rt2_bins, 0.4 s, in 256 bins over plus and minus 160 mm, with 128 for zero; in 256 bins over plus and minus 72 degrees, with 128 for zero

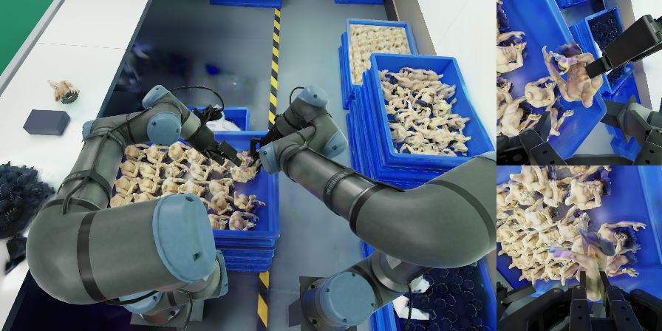R 398 -15 745, -23 48 -84, -42 -83 -37, 17. L 377 61 780, -20 -65 -73, -37 -64 67, 87. Camera -92 -14 1600, 50 2 -87, 5 -100 0

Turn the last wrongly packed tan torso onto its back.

0 128 128 128 128 128 128 255 126 122 121 129 126 126 118
